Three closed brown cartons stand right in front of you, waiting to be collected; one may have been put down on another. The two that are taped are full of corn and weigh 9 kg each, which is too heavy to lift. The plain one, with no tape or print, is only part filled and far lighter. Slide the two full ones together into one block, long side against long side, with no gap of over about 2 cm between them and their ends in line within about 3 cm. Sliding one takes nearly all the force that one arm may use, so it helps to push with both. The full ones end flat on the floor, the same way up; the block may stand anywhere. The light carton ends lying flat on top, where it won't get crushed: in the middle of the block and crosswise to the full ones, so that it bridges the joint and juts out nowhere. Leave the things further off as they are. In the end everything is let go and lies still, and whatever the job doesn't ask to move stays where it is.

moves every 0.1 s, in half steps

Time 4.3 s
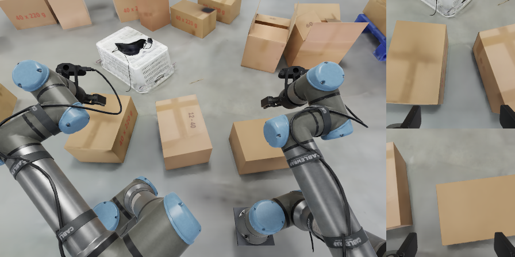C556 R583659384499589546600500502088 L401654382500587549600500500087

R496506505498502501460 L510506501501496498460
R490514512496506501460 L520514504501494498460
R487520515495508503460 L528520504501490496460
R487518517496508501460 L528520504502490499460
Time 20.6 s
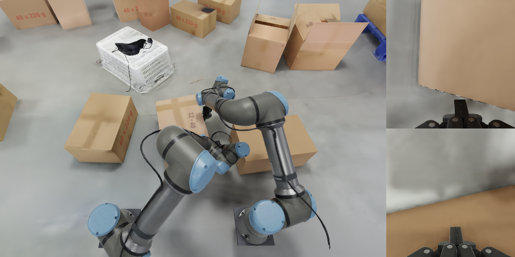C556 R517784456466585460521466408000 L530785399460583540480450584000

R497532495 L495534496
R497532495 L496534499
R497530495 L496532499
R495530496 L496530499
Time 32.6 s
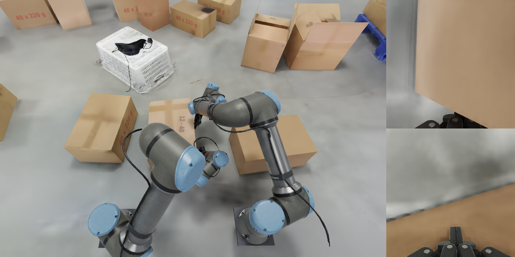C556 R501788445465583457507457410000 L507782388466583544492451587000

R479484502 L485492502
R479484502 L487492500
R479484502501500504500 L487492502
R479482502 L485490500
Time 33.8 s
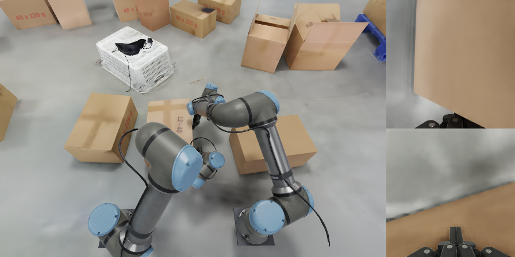C556 R499788444464582456505455411000 L502780386467583545495451587000

R479484502 L487490502
R477484502499502504500 L487490502
R477484502 L487490502500502500500
R477486502 L485490502
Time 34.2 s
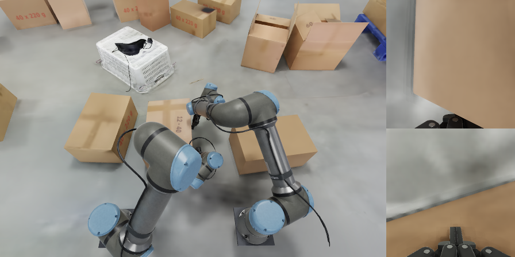C556 R498787443463582456504454411000 L501780386468583546496451587000

R477488502 L485492500
R477488502 L485492500
R477488502 L487492500
R479488502501502502500 L487490502
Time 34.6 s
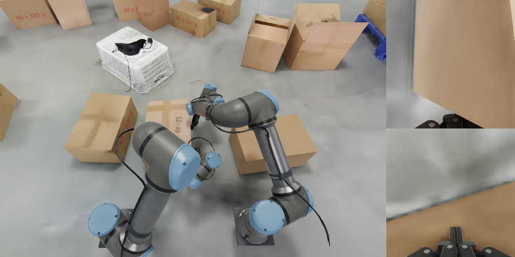C556 R497787443463582456504454411000 L499779386468583545496451587000

R477486502 L487490502
R477486502 L487490502502502501500
R477486502 L487490502
R479486502501500504500 L487490502
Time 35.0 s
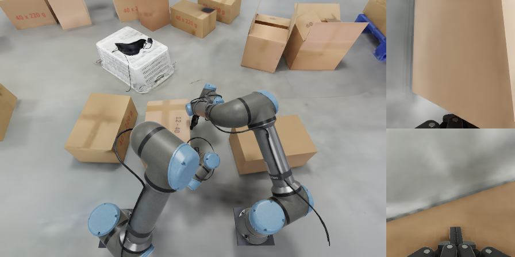C556 R496788443463582456503453412000 L498779385469583546497451587000

R477486502 L485490502
R476484503499502504500 L485490502
R478486504 L489492501
R478486504 L489492501
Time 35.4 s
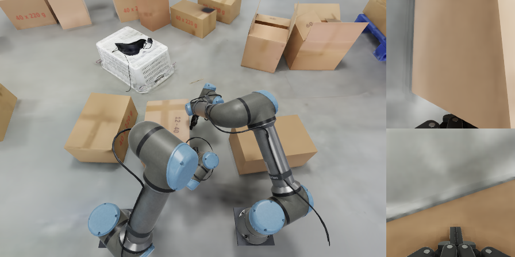C556 R495787442463581455502452412000 L497778385469583546497451587000

R479488502 L489494501
R479488502 L489492501
R478488504 L491494502501500502500
R478486504 L489492503
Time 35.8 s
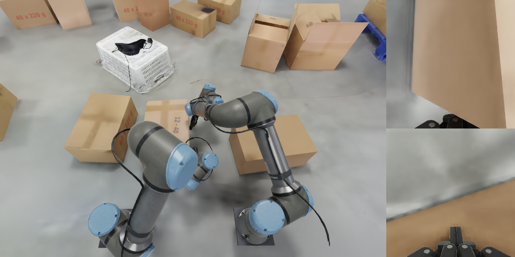C556 R495787442463581455502452412000 L496778385469583546497451587000

R478486504 L489492503
R478486504 L489492503
R478486504501500502500 L491492504
R478486504 L489492501502502501500
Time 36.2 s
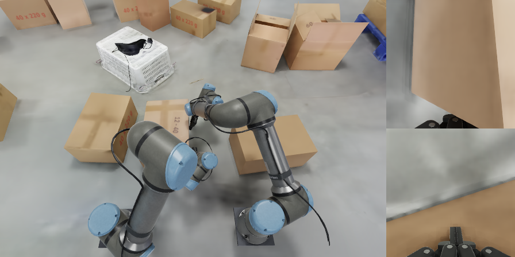C556 R494787442463581455501452412000 L495777385469583546498451587000

R478486504 L489492501
R478486504 L491494502
R480488505 L491494504
R478488504501500502500 L491494504
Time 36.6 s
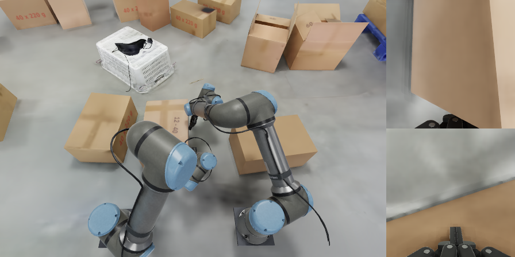C556 R494787442463581455501452412000 L495777385470583547499450587000

R478488504 L489492503
R478488504 L489494501
R480488503 L491494502
R482488505 L493494502
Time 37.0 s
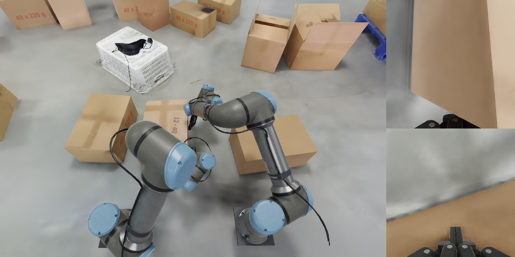C556 R493787442463581455501451413000 L494777384470583547499450587000

R482486503 L495494503
R484486504 L495494503
R484486504 L495494503
R484486504 L495494503
R484486504 L495496503
R484486504 L495496503
R484486504 L495496503
R484486504 L495496503
R484486504 L495496503
R484486504 L495496503
R484486504 L497496503
R482486503501502504500 L495494503
R480484503 L491492502502502501500
R478482504 L489490501
R476482503 L487488502
